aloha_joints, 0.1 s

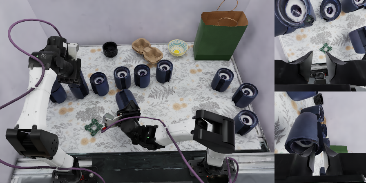R joints 73 100 48 32 52 -57, 266 38 154, 93 32 -20, 28 -21 94, 18. L joints -6 91 103 -73 1 1, 336 266 261, 48 -8 -87, -13 -99 1, 35. Camera -178 11 952, 54 -1 -84, -6 -100 -3
[-0.107, 1.592, 1.797, -1.277, 0.026, 0.022, 0.38, 1.271, 1.744, 0.846, 0.557, 0.904, -0.998, 0.19]

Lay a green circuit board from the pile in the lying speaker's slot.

[-0.204, 1.461, 1.578, -1.201, -0.129, -0.241, 0.38, 1.254, 1.842, 0.811, 0.986, 0.873, -1.147, 0.00]
